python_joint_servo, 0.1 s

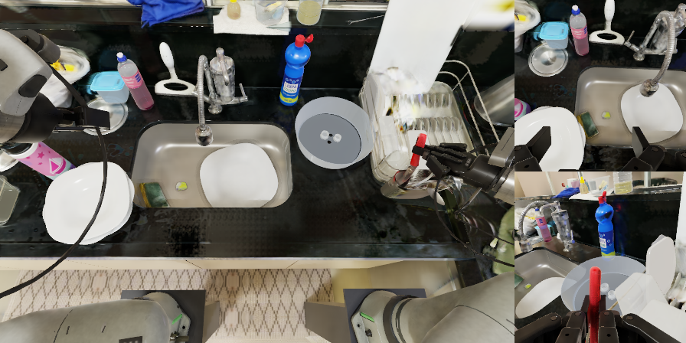R joints 32 -68 -91 -167 -3 154 -84, 401 -380 367, 66 65 -38, 65 -74 -15, 12. L joints 6 -62 6 -161 0 127 7, 352 363 536, 48 -2 -88, 3 -100 4, 88. Camera 67 56 953, 42 -3 -91, -1 -100 2
right.servo_j([0.558, -1.195, -1.586, -2.912, -0.057, 2.687, -1.473])
right.gripper.move(0.012)
left.servo_j([0.112, -1.080, 0.105, -2.810, -0.003, 2.215, 0.123])
left.gripper.move(0.088)

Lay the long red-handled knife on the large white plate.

right.gripper.move(0.000)
